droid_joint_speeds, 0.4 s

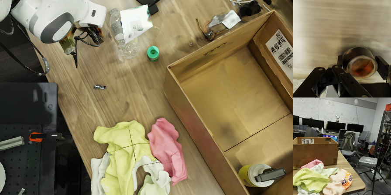R joints 78 45 -16 -118 21 168 17, 314 519 20, 15 9 -99, -50 87 0, 54. Camera 494 0 1089, 0 25 -97, 100 -1 0

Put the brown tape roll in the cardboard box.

[0.26, -0.49, -0.29, -0.27, -0.10, -0.25, 0.04, 0.83]
